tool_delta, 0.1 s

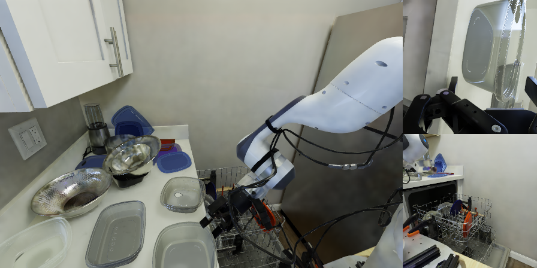R 25 497 347, -76 48 -44, -42 -88 -24, 88. Camera 551, 1 42 91, 100 -1 0

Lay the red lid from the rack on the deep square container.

R499499498500500500501
